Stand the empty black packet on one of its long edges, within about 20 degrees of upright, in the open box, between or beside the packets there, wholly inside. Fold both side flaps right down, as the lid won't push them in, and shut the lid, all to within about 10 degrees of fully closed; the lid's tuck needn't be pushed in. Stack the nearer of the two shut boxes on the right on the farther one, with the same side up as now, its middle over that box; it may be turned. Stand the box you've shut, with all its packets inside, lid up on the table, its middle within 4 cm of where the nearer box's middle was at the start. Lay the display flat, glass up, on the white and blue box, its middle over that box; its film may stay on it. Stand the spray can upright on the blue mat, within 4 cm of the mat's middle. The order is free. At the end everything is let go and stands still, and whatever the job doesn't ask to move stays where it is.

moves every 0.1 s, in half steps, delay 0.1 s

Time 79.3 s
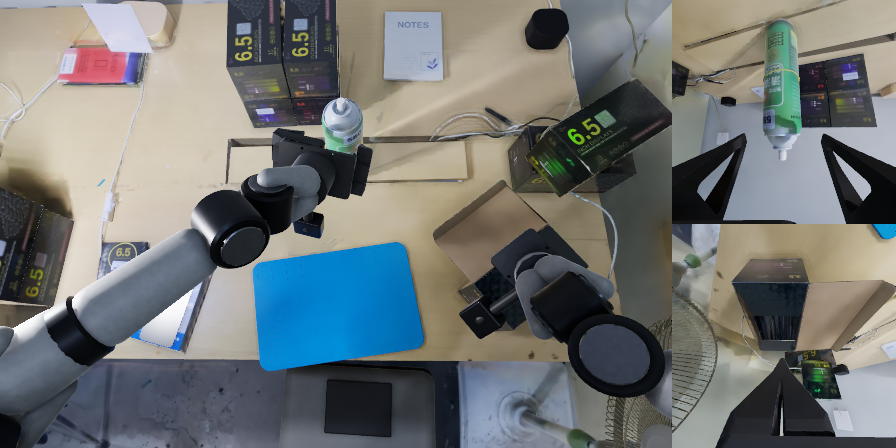C573 R566649272535590526438502578000e601552208 L496638320520561576403500525089e423586225

R391536510516484487500 L515528533
R394538510516484487500 L513524534
R408544510516486487500 L513524534
R425546514519490485500 L515524533
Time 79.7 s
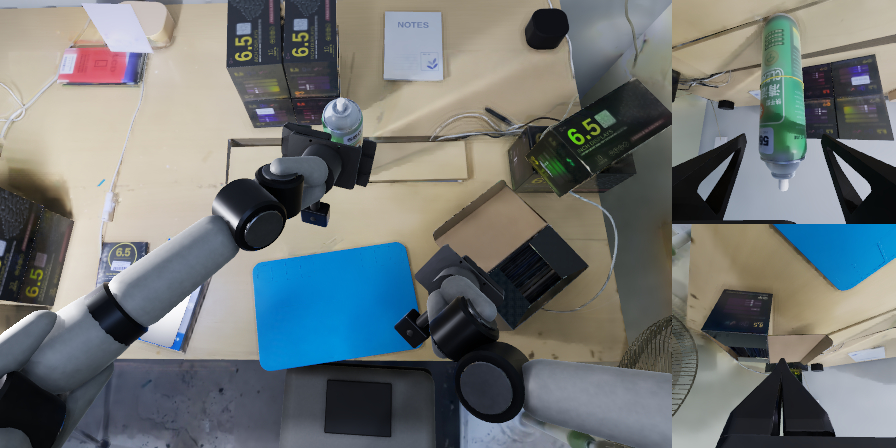C573 R546657273541583538430501572000e589564223 L498644327520561576403500526089e429590228

R459558510523494480500 L512522528
R475566509526494478500 L511516524
R494562513523496480500 L508512519
R503552519519498485500 L507508514
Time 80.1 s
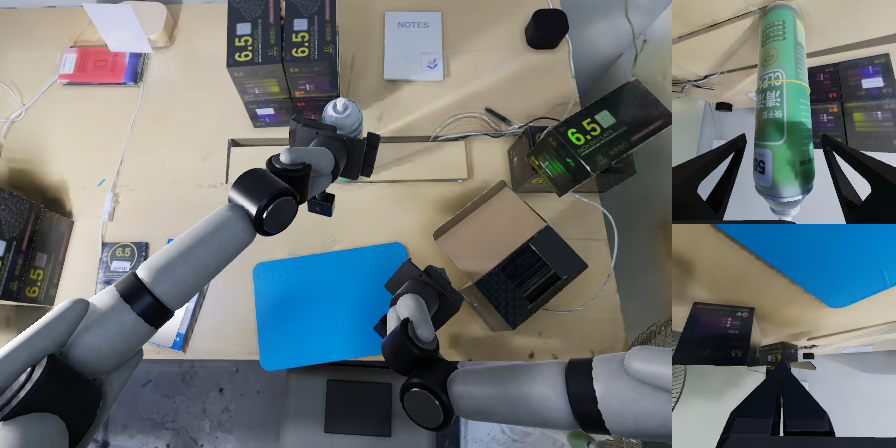C573 R541670275551569551428502569000e575576231 L500649332520562576403500526089e435592231

R524528532514500493500e479524502 L504502509502500499460
R539512537508498497500e507502496 L502498506503500501460e503484508
R534486540 L499498503501500502460e500482507
R534466540 L498498501500500500460
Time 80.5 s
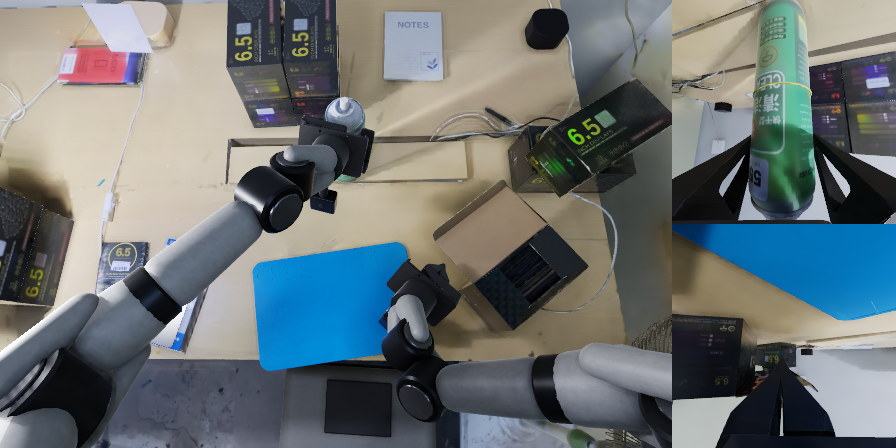C573 R544676279554563557427501568000e570582232 L501650333520561577403499526066e436592232

R518444534 L499496503499500498460
R506430527 L501498502499500498460
R510424512
R518424502
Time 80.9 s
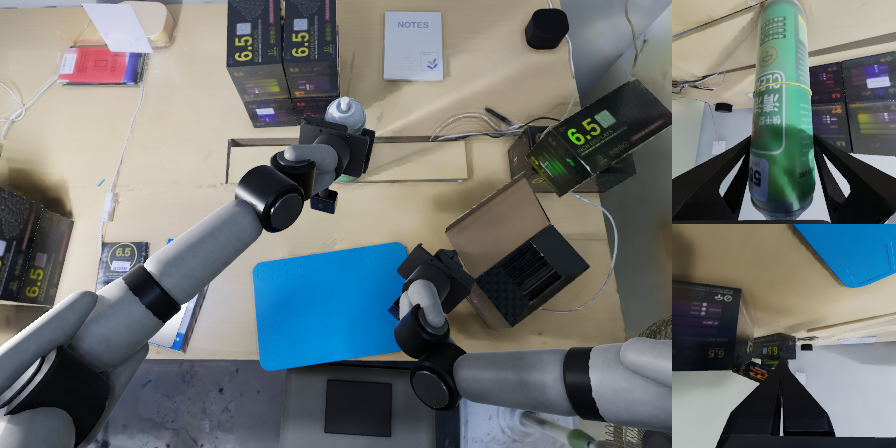C573 R547666283553563557426501568000e574574231 L501650333520561576403499526066e436591233

R527432487
R537440476 Le501486504
R543452467 Le501486504
R546460465
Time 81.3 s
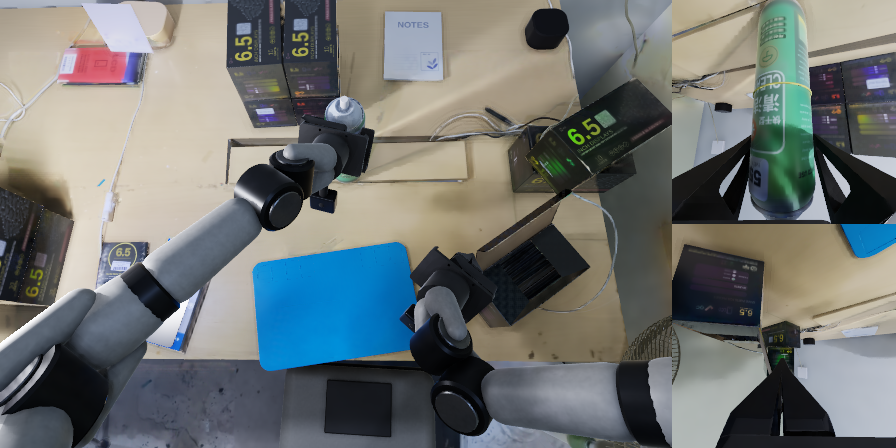C573 R551655278553563557426502568000e579563229 L500650334520562576403500526066e437590233

R546478460
R545490459
R542506458
R538518460
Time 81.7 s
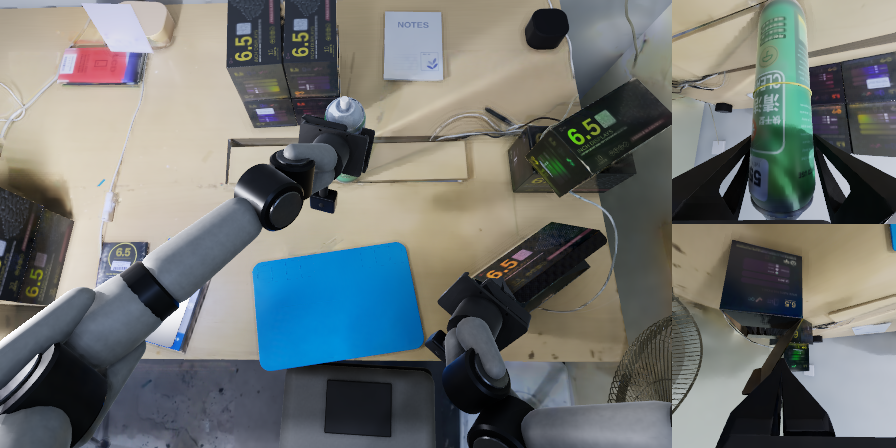C573 R560653268554562556427502568000e584559226 L501650334520562576403500526066e437590233

R530530469
R525542472e528546481
R516542485e531550477
R516542485
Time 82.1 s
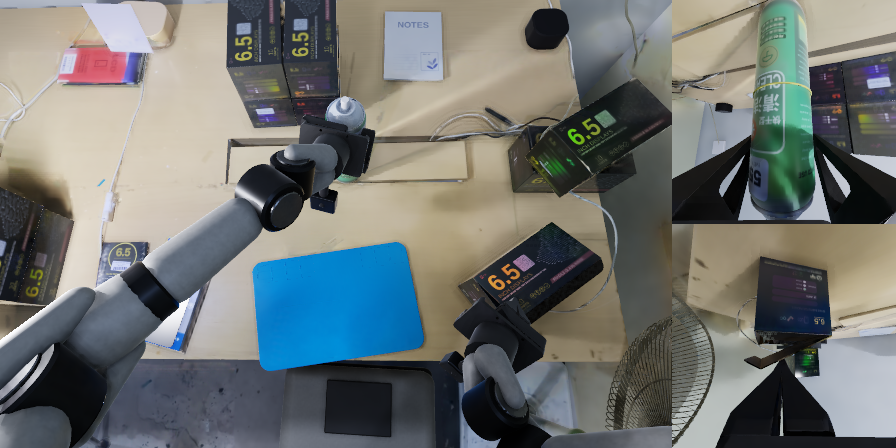C573 R565659261553562558426500568000e587564223 L501650334520562576404499526066e437589233

R511532491
R501520502
R499508506e516518485 Le499490503
R499502506e516512485 Le499490503
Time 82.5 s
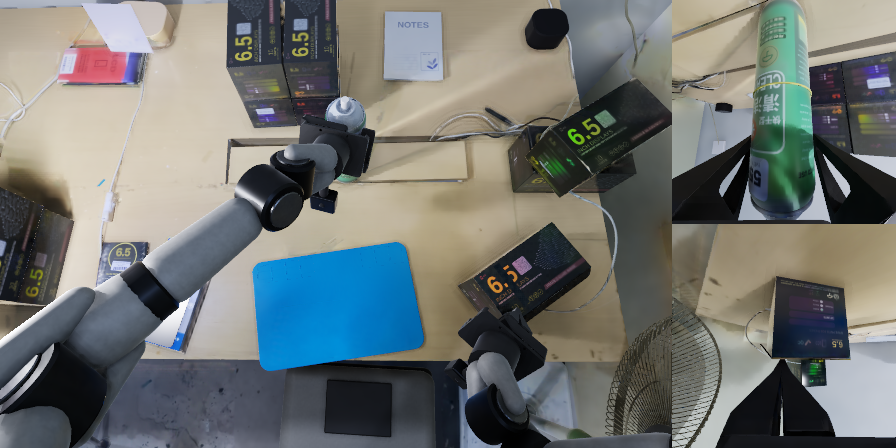C573 R568665259555562556428501569000e589570221 L501650334520562576403500526066e437589233

hold
R503502498
R503500498
R503502498
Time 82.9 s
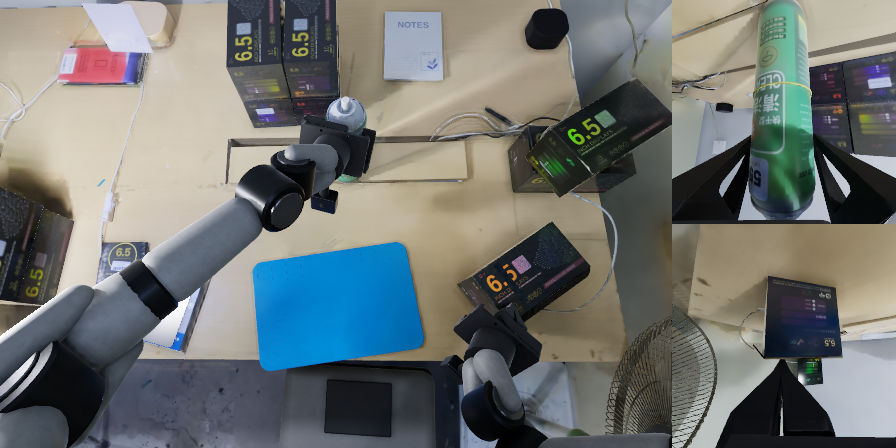C573 R566665260554561558427500568000e591571220 L501650333521562576404500526066e437588234

R505502497
R503502498
hold
R480492484493508507500 L498486501
R460484472488514515500 L498472501
R444496484482522527524 L498462489
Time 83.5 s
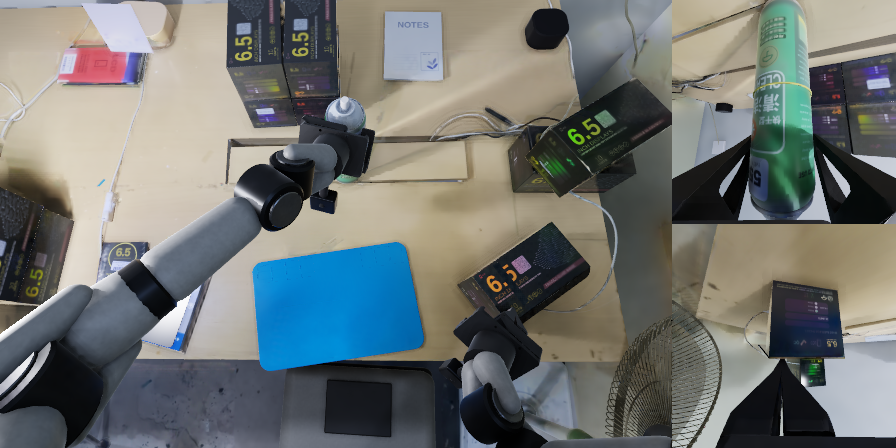C573 R565665257554565553429501571000e591571220 L500649333520562576403500526066e436588233

R445508508479530533524 L503452479
R454522518479530533540 L504458455
R464538507476528533532 L497470435
R481550508484520523522 L495484412
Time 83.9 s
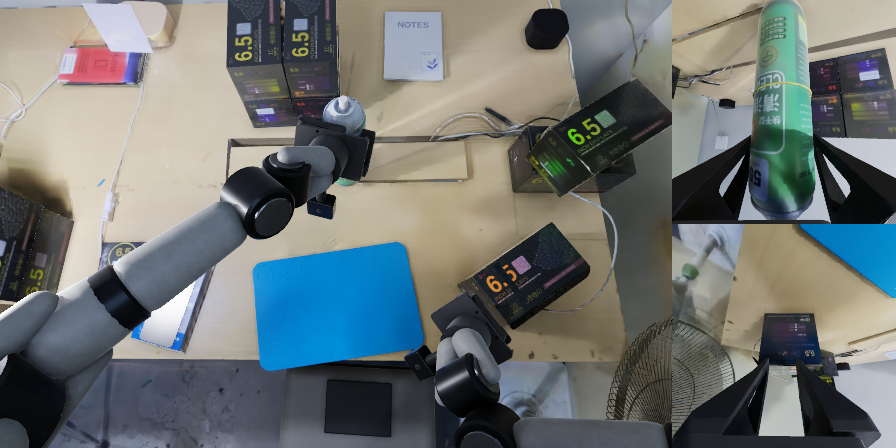C573 R555667257547583530446500584040e593574218 L501642327521562576404500527066e430584230

R494552513493512514507 L488490402
R508554512497504507500 L488492391
R514544517 L489492385
R519524521 L488490383
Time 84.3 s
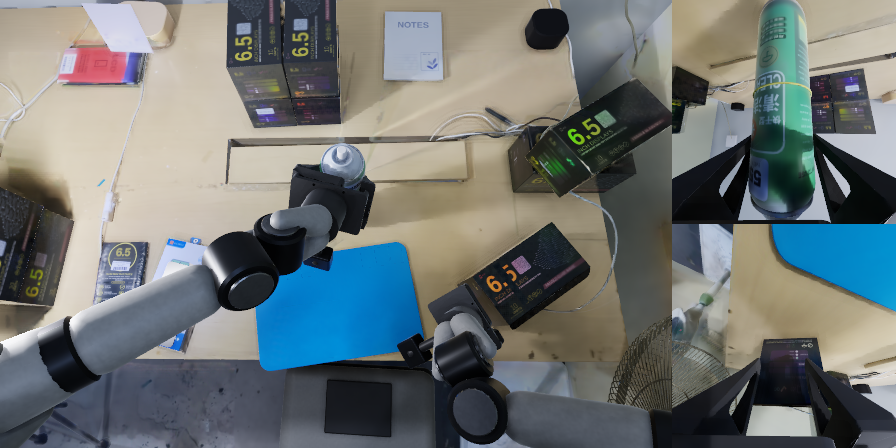C573 R555678258542588521452502588054e594581216 L500641305521563575404500527066e419579221

R523508523 L488488383e456480440
R530498531 L489488392e464478445
R538496535 L491490396
R549496537 L493494409
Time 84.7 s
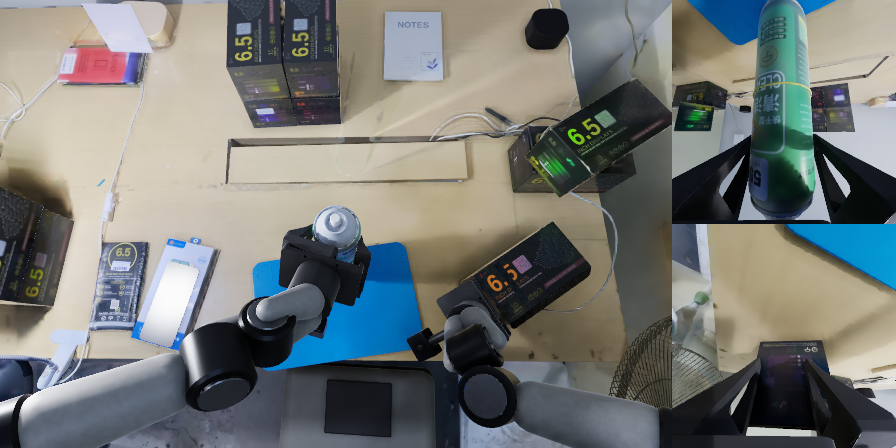C573 R559681261541589521451502587054e596582214 L498640281521563575404500527066e411574211

R563496540 L496494421
R565494541 L495502448e496476486
R563494540 L500504464e503478501
R558494541 L500504493507500500490
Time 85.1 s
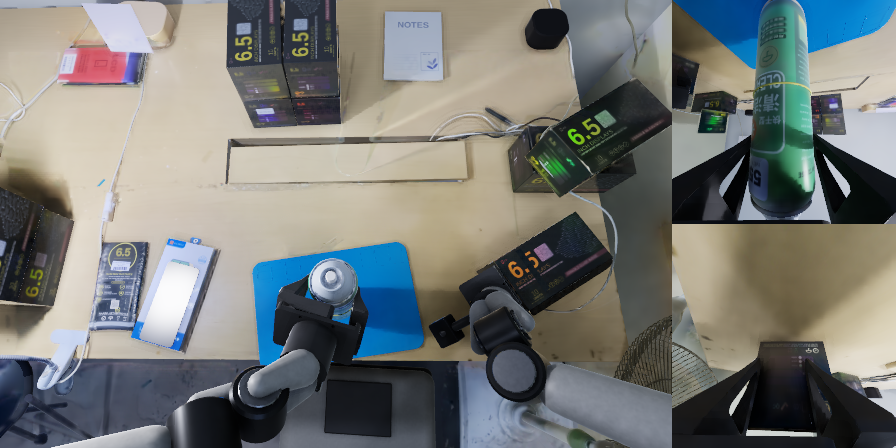C573 R569681266541589521451502587054e599579212 L497642265521564574404501526066e408571205

R556492542 L502502511507500500490
R550492536 L505512504
R543492532 L504518499e513496520
R529492526 L506516501e515492523
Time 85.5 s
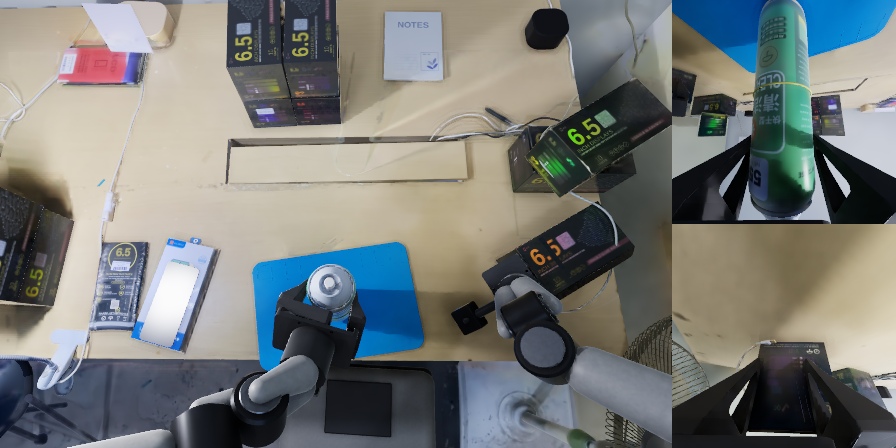C573 R579682271541589520452502587054e601577211 L496645265520563575403499526066e409570206

R523490523 L506510506
R513490520 L508496509
R509490518 L509494503
R507492517 L507494503
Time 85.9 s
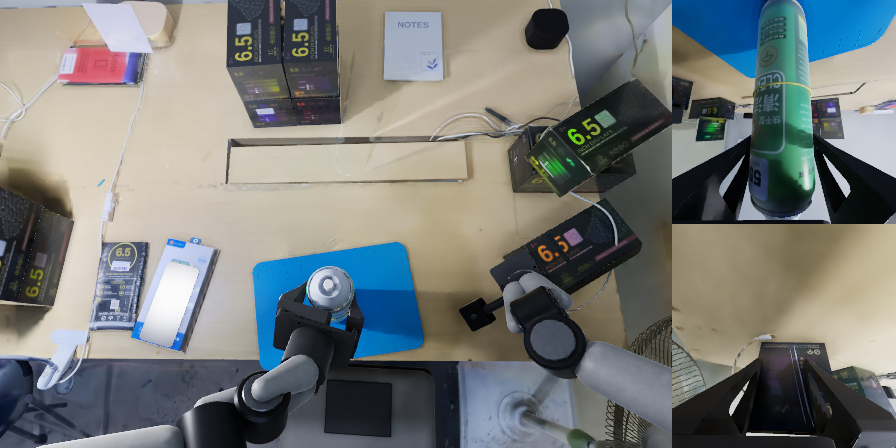C573 R581682272541589520452503588054e601577210 L495648265519563575403499526066e411570209

R507492517 L508494502
R505494511 L507494503
R500496507 L507494503
R499496506 L504496502
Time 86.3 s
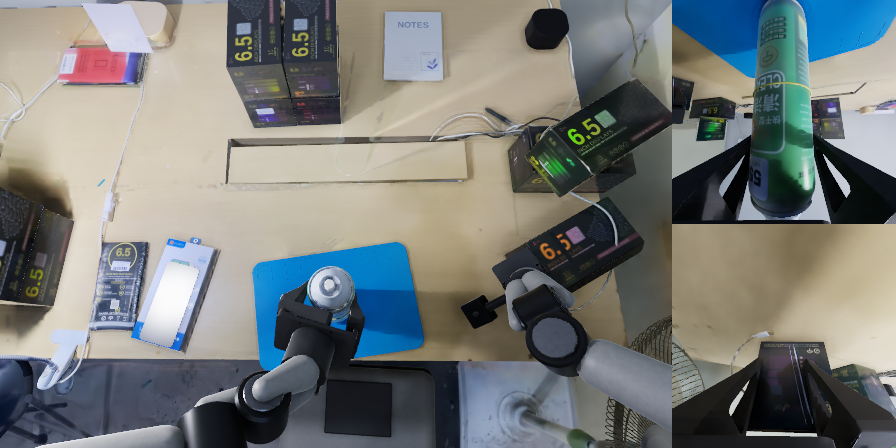C573 R582681273541589521452502588054e601577210 L496648265520563575403499526066e411570209

R499496506 L504496502
R499496506 L503498501
R499496506
R499498503
hold
R484488494 L501502502
R468476485 L501508502
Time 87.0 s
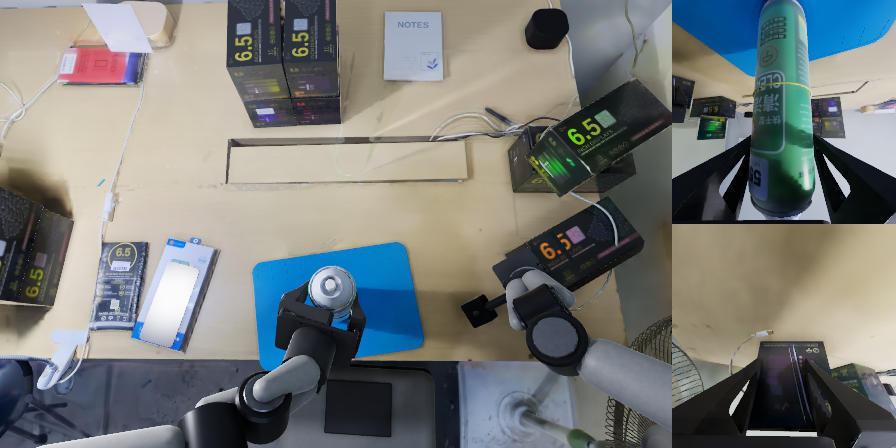C573 R582681273541589522452501588054e601576210 L496647265520562576403499526066e411570209

R463460481 L500514500
R469454475 L497516499e511494517
R482436481 L497516499e513488520
R485424484 L500512500
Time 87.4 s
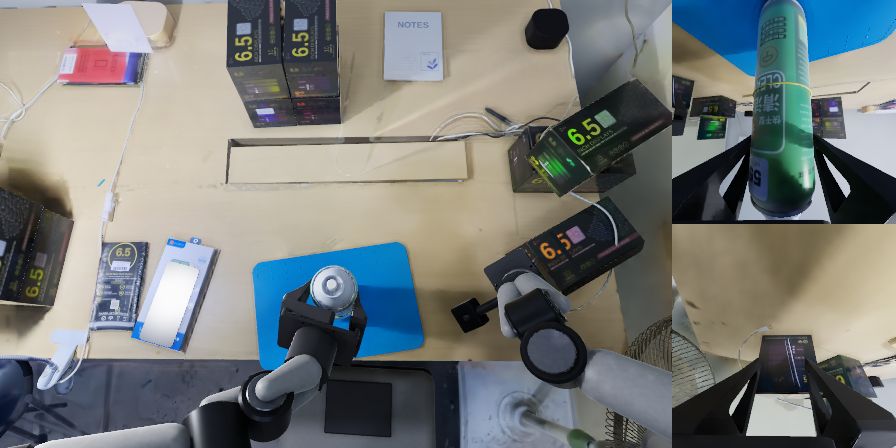C573 R575672271540589522452500588054e602571210 L497649265520561576404499526066e412571210

R486418486 L498508501500500500525
R486418483 L498508497498498501525
R485420481 L497508495498498501522e508488512
R485422481 L494510494497500502505e510484512
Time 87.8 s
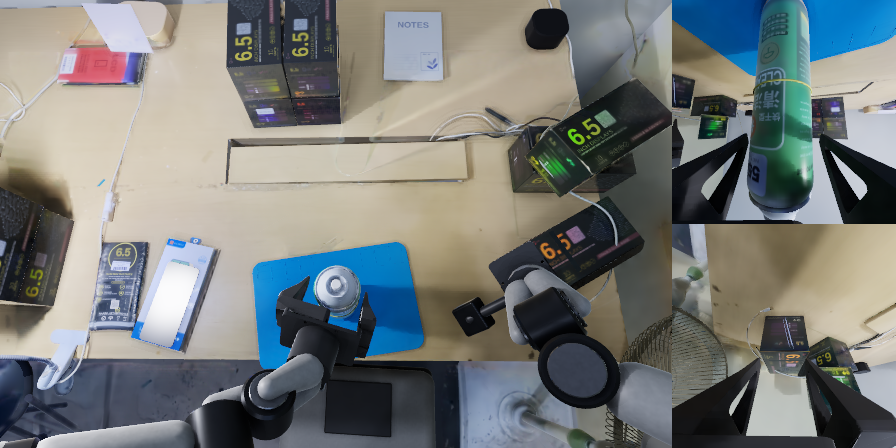C573 R572655270540588524451499587054e604561207 L498649266522560577404501527087e413570212

R493456486 L489512495
R499490488 L488512496
R503510483493504500500 L487500480
R502512484493502500500 L486486468
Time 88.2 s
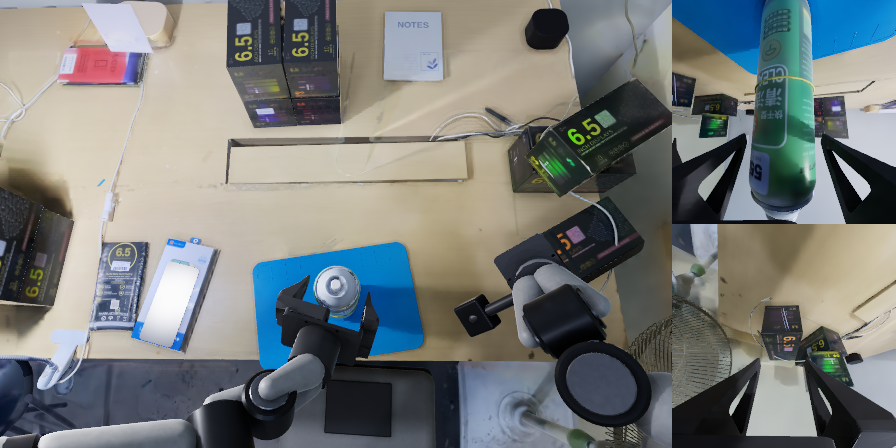C573 R570645270541588525451498587054e604555205 L498649266522560577404501527089e414568213

R503510486 L487474458
R501508490 L491466461
R500506493 L487464458e498448487
R499504496 L485462455e501442483
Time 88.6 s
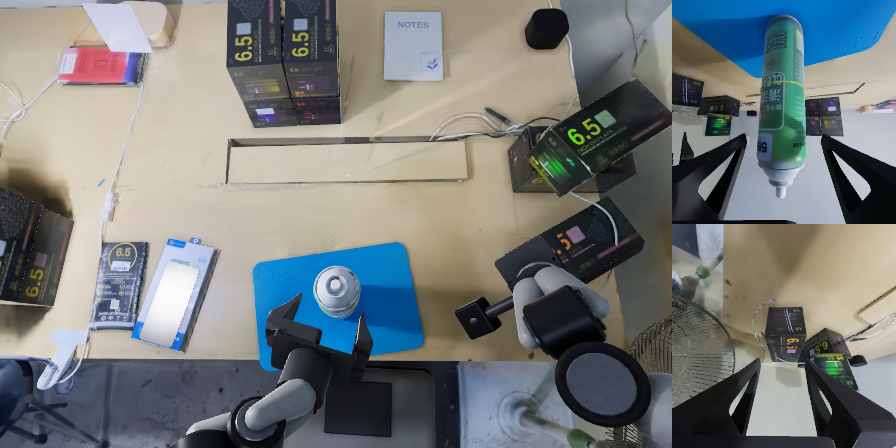C573 R570646269541588523452500588054e604555205 L495645258521562576404500527089e411563209

L486452461
L485450459
L487472473
L493488493
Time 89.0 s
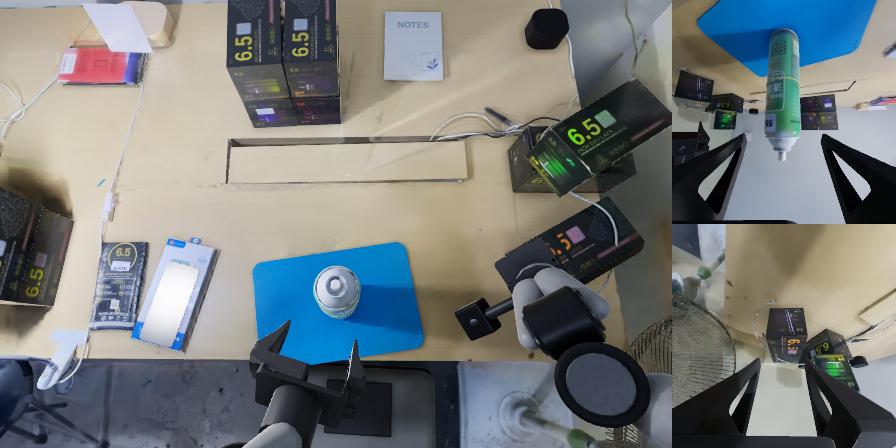C573 R570646268541588522452500588054e604555205 L493638249521562576404500527089e410554203

L500496500
hold
hold
hold
hold
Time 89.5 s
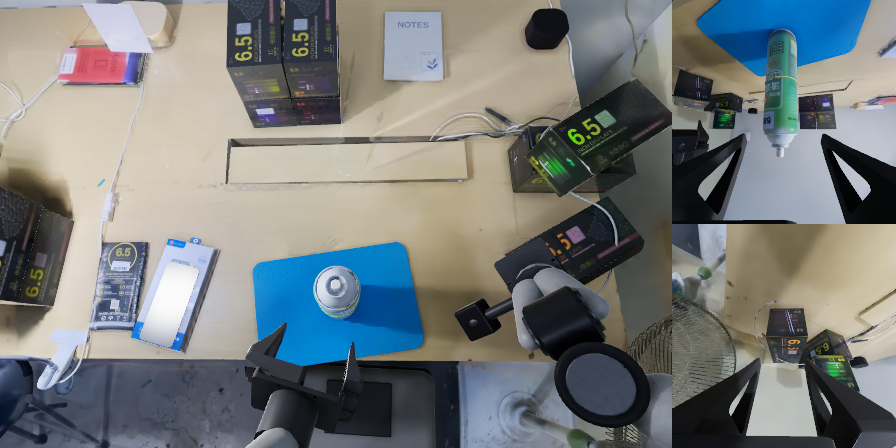C573 R570646268541589522452500588054e604555205 L492637249521562576404500526089e410553202

hold
hold
hold
hold
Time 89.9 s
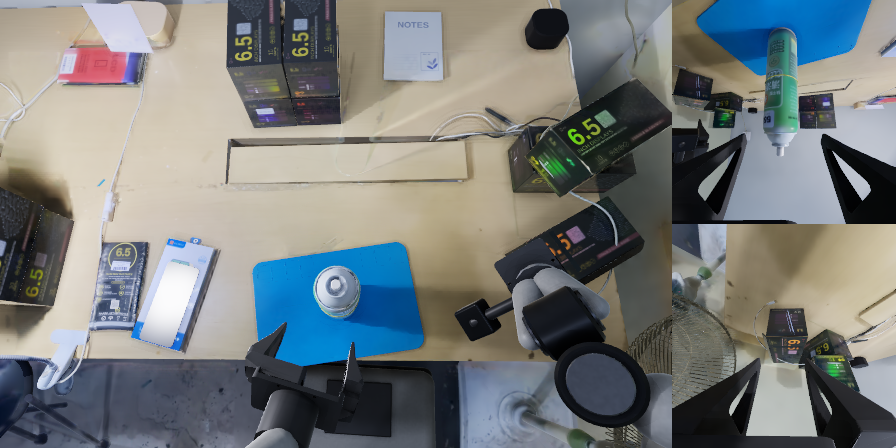C573 R570646268541589522452500588054e604555205 L492637249521562576404500526089e410552202

hold
hold
hold
hold
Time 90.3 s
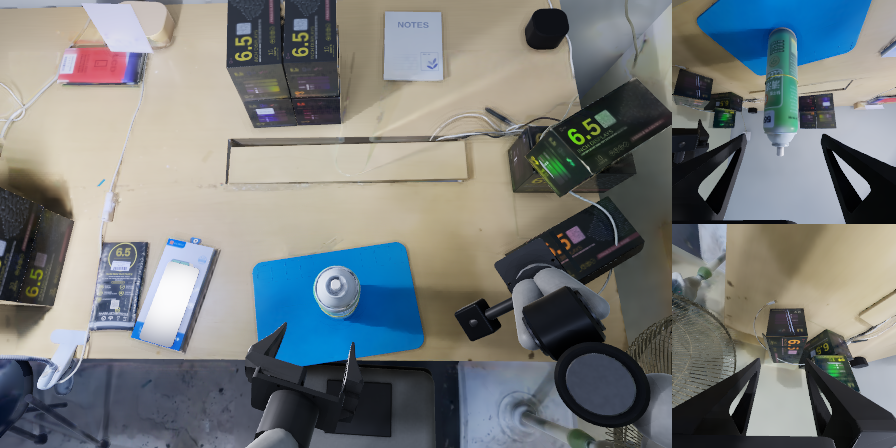C573 R570646268541589522452500588054e604555205 L492637248521562576404500526089e410552202

done
